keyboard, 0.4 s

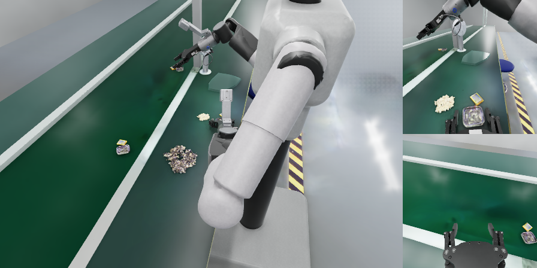R -120 523 1082, -82 57 2, 2 -1 100, 70. L 84 647 797, -2 42 91, 100 0 2, 63. Camera 663, 0 67 74, 100 0 0

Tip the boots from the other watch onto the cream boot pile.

L> x23
